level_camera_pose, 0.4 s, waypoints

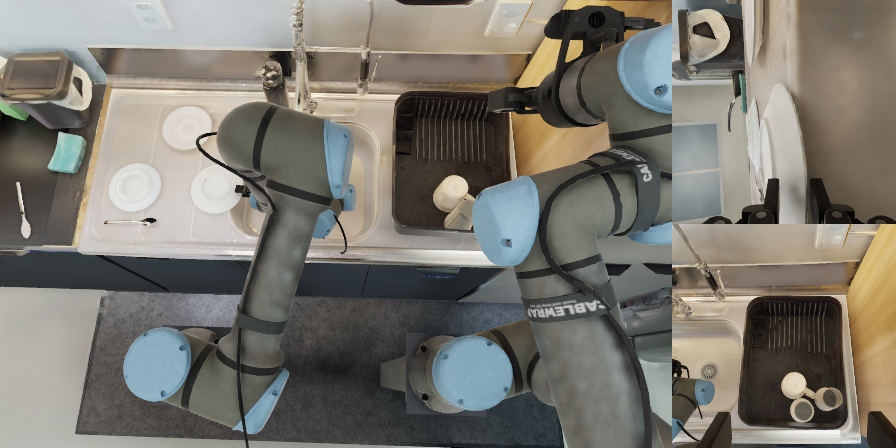R 284 606 385, 0 89 46, 100 1 -3, 88. L -271 1195 492, -96 24 17, 24 97 -4, 23. Camera 1204, -1 95 31, 100 1 0
R571651346500589546600501497088 L432799373404524517524597496023

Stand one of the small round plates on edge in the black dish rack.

L432799373404524517524597496000
